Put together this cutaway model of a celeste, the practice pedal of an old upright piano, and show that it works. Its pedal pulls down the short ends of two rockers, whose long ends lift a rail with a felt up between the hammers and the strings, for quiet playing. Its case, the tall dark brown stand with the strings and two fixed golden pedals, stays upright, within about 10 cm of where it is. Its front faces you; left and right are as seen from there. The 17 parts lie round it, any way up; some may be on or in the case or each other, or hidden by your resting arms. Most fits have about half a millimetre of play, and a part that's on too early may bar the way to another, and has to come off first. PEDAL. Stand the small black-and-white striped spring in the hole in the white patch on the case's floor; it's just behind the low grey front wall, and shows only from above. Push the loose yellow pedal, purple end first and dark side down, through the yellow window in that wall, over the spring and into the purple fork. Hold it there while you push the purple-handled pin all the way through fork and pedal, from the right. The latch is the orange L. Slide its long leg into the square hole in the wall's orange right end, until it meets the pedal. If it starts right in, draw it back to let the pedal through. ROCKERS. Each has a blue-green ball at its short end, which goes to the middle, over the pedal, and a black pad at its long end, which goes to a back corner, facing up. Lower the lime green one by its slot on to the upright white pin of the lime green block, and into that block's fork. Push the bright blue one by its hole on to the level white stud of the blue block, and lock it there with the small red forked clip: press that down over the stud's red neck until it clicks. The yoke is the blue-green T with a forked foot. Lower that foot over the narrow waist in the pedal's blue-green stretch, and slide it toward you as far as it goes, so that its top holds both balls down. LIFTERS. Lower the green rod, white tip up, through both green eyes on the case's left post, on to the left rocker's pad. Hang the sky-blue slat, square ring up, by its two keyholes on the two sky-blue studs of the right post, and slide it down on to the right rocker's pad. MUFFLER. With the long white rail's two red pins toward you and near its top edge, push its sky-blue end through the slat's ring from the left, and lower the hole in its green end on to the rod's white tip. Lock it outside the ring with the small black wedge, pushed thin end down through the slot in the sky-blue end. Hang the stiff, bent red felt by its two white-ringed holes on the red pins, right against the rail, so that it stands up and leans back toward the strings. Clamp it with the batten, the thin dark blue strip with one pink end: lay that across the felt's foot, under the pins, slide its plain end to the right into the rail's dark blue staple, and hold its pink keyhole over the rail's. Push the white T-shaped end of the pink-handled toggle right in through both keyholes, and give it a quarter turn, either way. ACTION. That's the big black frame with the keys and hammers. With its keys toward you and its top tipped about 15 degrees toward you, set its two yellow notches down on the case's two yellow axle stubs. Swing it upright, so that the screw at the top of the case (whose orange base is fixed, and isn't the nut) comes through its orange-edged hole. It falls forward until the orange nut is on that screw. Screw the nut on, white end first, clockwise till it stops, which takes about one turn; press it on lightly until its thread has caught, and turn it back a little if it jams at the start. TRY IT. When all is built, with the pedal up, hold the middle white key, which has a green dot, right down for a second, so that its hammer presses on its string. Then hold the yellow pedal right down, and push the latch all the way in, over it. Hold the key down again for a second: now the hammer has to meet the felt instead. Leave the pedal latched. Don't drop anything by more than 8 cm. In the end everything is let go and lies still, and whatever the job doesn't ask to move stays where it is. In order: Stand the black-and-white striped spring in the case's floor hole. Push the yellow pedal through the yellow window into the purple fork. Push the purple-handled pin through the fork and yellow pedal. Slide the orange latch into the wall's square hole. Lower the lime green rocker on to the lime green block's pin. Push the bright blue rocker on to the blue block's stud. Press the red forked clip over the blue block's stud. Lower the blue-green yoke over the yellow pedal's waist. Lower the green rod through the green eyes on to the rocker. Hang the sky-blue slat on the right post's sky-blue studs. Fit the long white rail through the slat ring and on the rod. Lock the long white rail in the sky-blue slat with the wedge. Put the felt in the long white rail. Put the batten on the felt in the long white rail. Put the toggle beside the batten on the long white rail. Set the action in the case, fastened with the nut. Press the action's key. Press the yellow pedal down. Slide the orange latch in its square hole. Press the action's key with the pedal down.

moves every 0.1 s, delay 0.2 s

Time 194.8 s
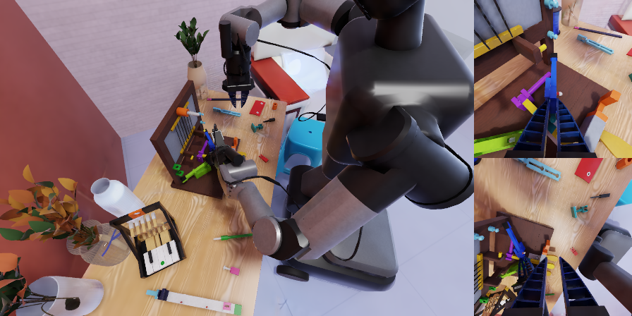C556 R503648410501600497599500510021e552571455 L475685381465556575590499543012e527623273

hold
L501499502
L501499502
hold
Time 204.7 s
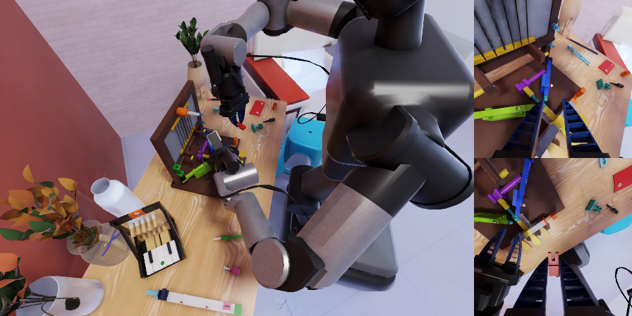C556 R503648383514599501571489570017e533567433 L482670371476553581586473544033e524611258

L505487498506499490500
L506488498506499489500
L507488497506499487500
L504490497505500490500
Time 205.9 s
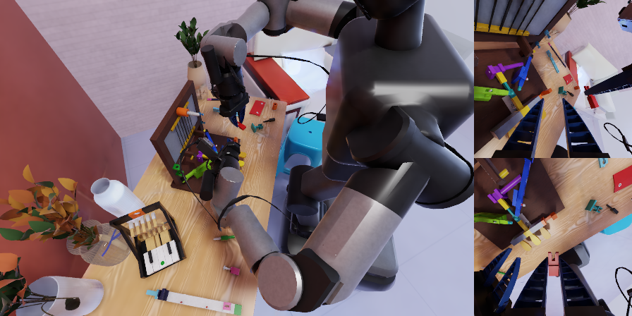C556 R503648383514599501571489570017e533567433 L490657368495539592559426534033e527608252

L507492499505498489500
L508492499505499490500
L510490500506499489500
L510491500506499489500
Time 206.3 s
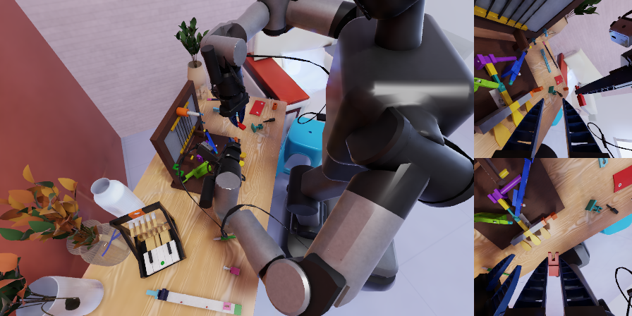C556 R503648383514599501571489570017e533567433 L493654368498532595546416529033e531611251

L510490501506499489500
L511490501507498488500
L510491502507499489500
L509494502505499490500
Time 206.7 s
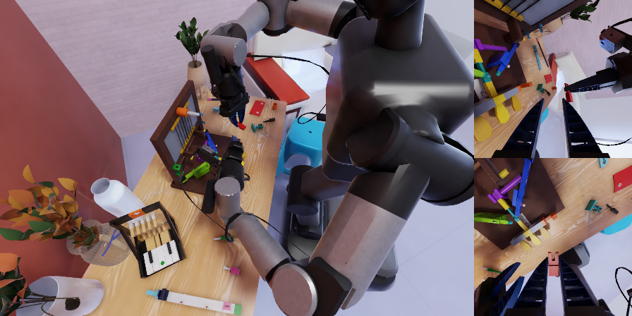C556 R503648383514599501571489570017e533567433 L497650367501524597531407522033e534613250

L506496501504499491500
L507496501505499492500
L505497502504499492500
L504498501503499495500
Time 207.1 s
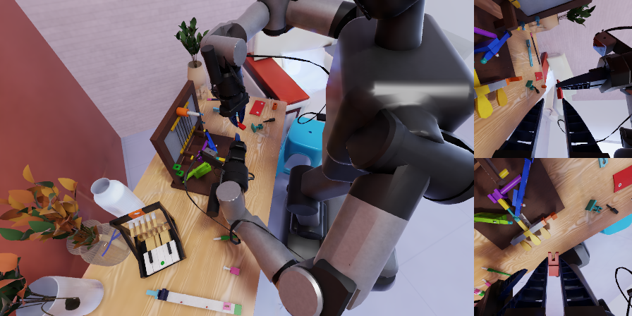C556 R503648383514599501571489570017e533567433 L501647368503516599517403515033e537615250

L504499501503499495500
L505500502503499494500
L504500502503499494500
L503500502503499494500
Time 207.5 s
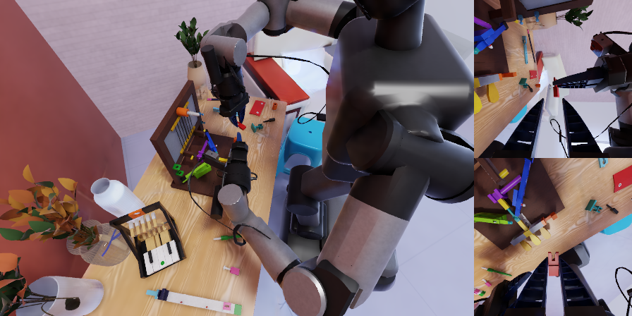C556 R503648383514599501571489570017e533567433 L503647368503511599508401511033e540617250

L503500502503499494500
L503500502503499494500
L504500502503499494500
L504501502503500494500
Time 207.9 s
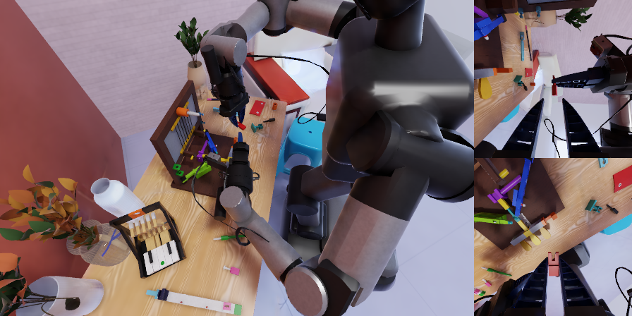C556 R503648383514599501571489570017e533567433 L504646369503507600500400507033e542619251

L504502502503500494500
L503502502503499495500
L503501502503499494500
L503501502503499494500
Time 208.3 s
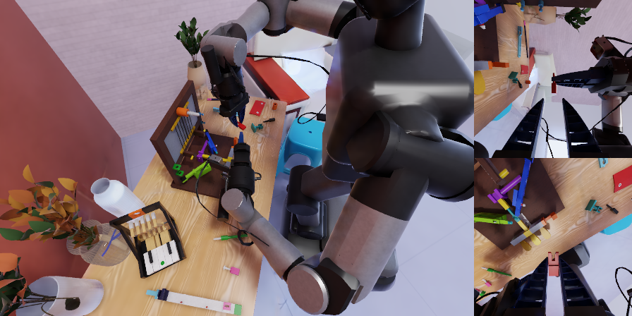C556 R503648383514599501571489570017e533567433 L506647369503502600492400503033e543621252

L502501502502499496500
hold
hold
hold
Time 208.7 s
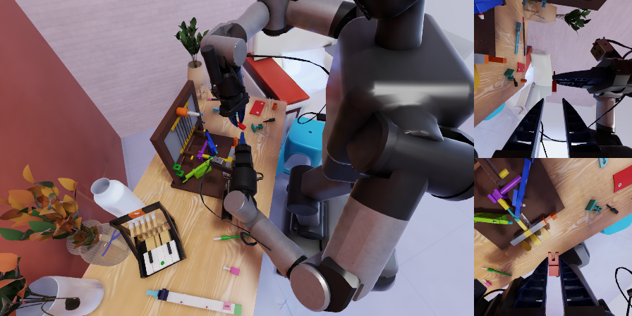C556 R503648383514599501571489570017e533567433 L507647370502499600486401500033e545623253

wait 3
L499500504500500500489
L499500508500500500489
L500499510500500501493
L501499510
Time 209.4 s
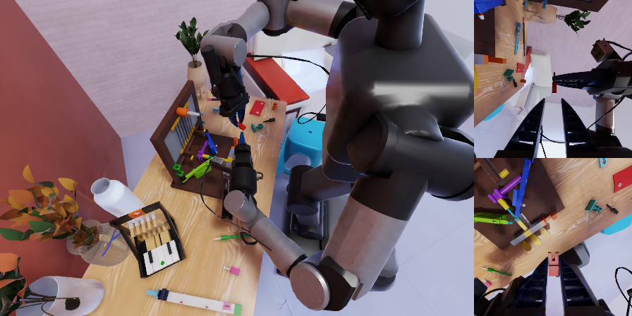C556 R503648383514599501571489570017e533567433 L507647371501499600485401499026e545624254

L502499509
L502499508
L501499508
L501499507
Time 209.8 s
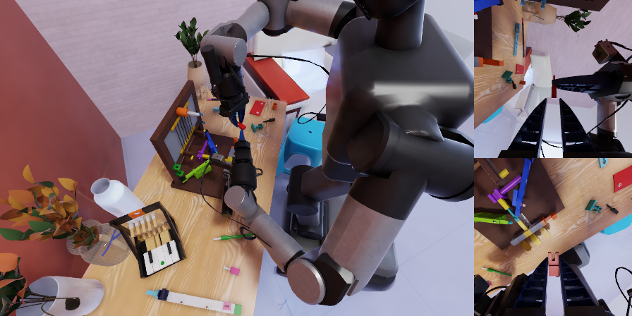C556 R503648383514599501571489570017e533567433 L507647374501499600485401499022e544625256

L501500505
L501500504
L501500505
L502500505
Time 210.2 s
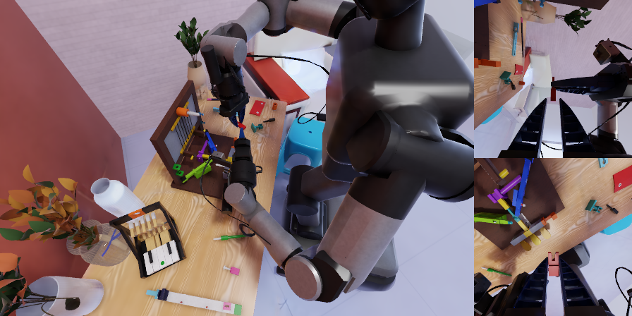C556 R503648383514599501571489570017e533567433 L507647376501499600485401499022e544625257

L502500505
L501500506
L501500504
L501500504
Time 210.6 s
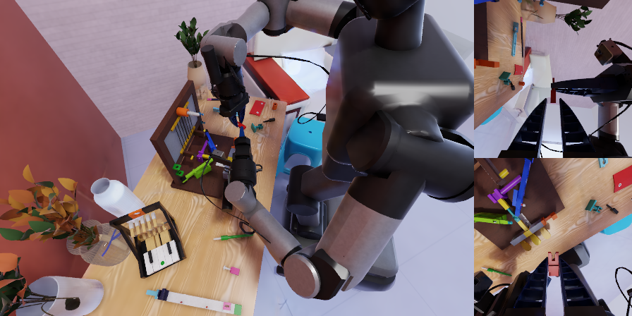C556 R503648383514599501571489570017e533567433 L507647378501499600485401499022e543626258

L501500504
L501500505
L501501506
L502500506
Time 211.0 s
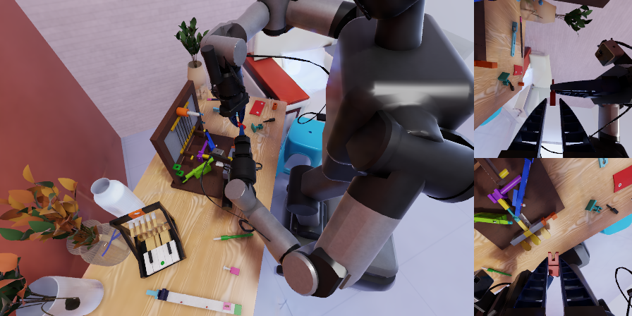C556 R503648383514599501571489570017e533567433 L507647379501499600485401499022e543626259

L502500504
L502500502
hold
hold
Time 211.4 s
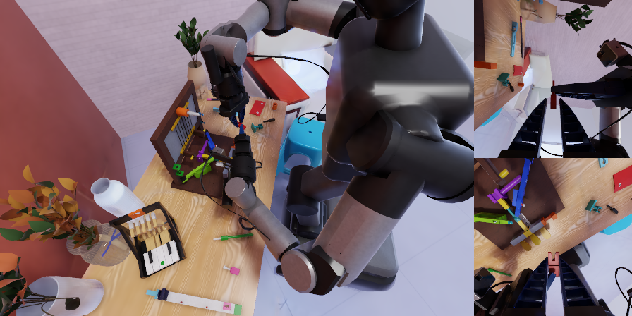C556 R503648383514599501571489570017e533567433 L507647380501499600485401499022e542626260

hold
L502499501
L502499501500501500500
hold
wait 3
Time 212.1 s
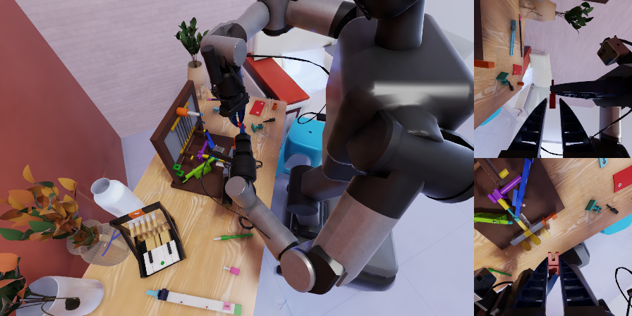C556 R503648383514599501571489570017e533567433 L507646381502499600486401499022e542626260

L500500499500500500477
L500500499500500500477
L500500499500500500490
L500500499500500500491
L500500500500500500491
